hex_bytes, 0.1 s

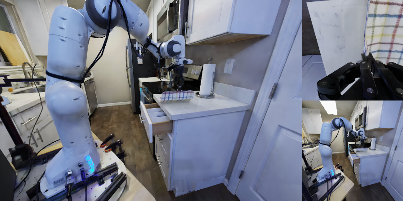R 206 194 776, 9 100 0, -14 1 99, 9. Camera 324, -1 34 94, 100 2 0

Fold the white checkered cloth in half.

7FB8957F38058037F5FFE
